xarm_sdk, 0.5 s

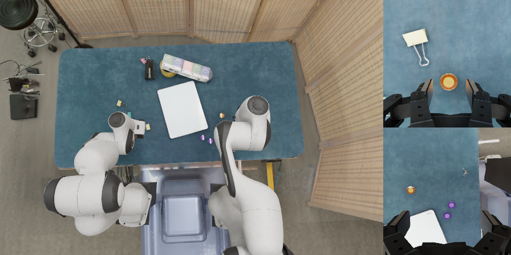R 329 -252 308, -2 1 -100, -100 3 2, 85. L 327 261 66, 0 0 -100, -100 2 0, 42. Camera 101 -50 1427, 19 0 -98, 3 -100 0
right.set_servo_cartesian([328.8, -251.6, 308.2, 179.1, 0.7, -91.6])
right.set_gripper_position(849)
left.set_servo_cartesian([327.3, 260.9, 66.4, 179.8, 0.1, -91.0])
left.set_gripper_position(416)

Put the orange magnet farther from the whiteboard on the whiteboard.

left.set_servo_cartesian([328.0, 267.2, 44.8, 179.5, 0.3, -91.4])
